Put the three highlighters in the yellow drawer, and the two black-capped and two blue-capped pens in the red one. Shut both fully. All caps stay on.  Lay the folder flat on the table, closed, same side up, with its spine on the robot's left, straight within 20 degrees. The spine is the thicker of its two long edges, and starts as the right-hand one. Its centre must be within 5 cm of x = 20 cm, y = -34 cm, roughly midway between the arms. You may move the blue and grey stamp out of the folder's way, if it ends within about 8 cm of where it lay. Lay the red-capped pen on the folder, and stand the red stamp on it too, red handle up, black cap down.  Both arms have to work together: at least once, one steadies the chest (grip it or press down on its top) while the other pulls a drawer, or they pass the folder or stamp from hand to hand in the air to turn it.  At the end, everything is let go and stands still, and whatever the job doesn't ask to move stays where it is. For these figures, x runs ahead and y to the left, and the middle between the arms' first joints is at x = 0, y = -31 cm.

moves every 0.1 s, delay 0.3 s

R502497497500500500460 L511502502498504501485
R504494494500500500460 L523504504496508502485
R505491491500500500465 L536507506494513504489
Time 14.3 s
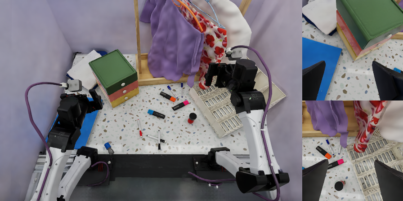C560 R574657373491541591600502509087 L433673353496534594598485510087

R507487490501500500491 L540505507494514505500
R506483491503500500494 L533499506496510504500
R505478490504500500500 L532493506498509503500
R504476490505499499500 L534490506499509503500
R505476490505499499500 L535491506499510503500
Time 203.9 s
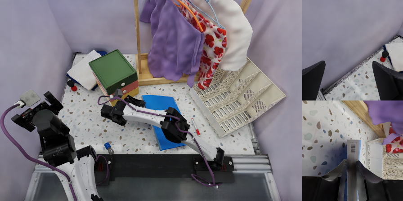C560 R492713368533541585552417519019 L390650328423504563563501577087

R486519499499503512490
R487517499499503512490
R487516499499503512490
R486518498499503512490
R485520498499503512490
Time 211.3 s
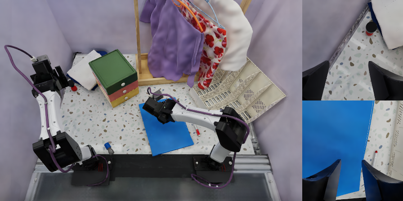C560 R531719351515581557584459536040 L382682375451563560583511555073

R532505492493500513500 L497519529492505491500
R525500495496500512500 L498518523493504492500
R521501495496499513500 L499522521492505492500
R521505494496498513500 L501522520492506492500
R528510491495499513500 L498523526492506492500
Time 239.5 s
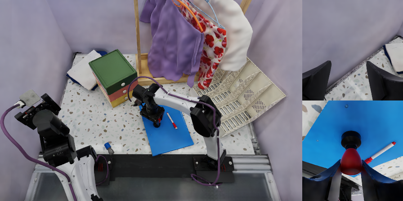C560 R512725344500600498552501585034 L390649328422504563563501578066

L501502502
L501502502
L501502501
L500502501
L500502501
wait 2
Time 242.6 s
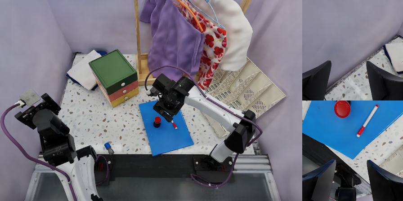C560 R527696339483598513560499580060 L390650329423504563563501577066

R501498503501501503500
R498501503
R498502503
R498502503
R498502503
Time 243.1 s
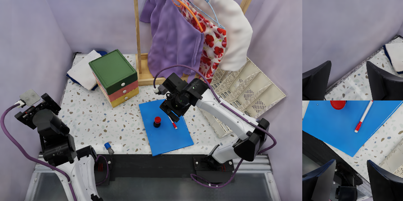C560 R532692338478596518563500578060 L390650329423504563563501577066

R498501503
R498501503
R499501502
hold
hold
hold
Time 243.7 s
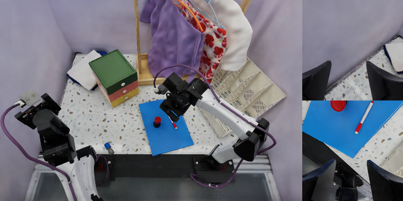C560 R531692339477596518563501578060 L390650329423504563563501577066

hold
hold
hold
hold
hold
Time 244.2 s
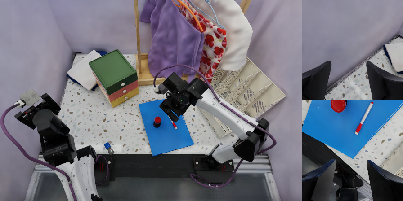C560 R531693339476596518563501578060 L390650329423504563563501577066

hold
hold
hold
hold
hold
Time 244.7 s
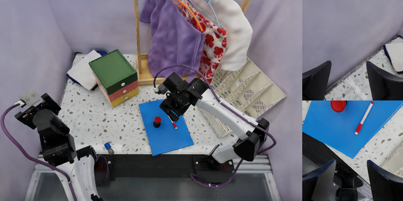C560 R531693339476596518563501578060 L390650329423504563563501577066

hold
hold
hold
hold
hold
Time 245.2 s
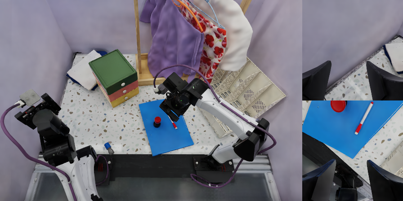C560 R531693339476596518563501578060 L390650329423504563563501577066

done
